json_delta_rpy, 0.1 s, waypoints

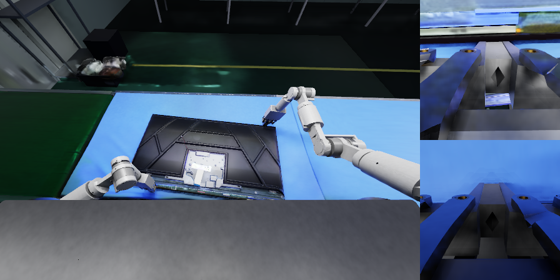R 728 -391 25, 20 2 -98, -15 -99 -5, 0. L 277 321 19, -6 1 -100, -17 -99 0, 0. Base. Camera 108 -1 841, 51 0 -86, 0 -100 0

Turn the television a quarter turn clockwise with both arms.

{"right": {"position": {"x": -8.0, "y": -8.0, "z": -2.0}, "rotation": {"roll": 0.0, "pitch": 0.5, "yaw": -0.8}}, "left": {"position": {"x": 0.0, "y": 0.0, "z": 4.0}, "rotation": {"roll": -0.2, "pitch": -0.4, "yaw": -1.7}}, "base": {"forward": 0.2, "left": 0.0, "turn_left": 0.1}}
